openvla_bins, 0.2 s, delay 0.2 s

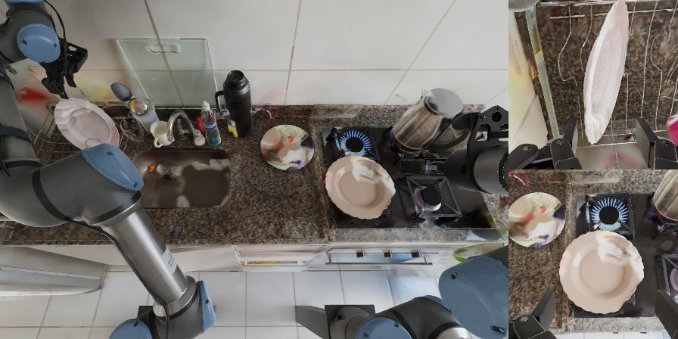R 377 -8 554, -1 -5 100, 100 1 1, 88. L -634 -269 830, -26 49 83, -6 85 -52, 54. Camera 915, 0 -45 -89

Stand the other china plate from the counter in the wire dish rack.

128 128 128 128 128 128 255 138 130 123 139 125 109 159
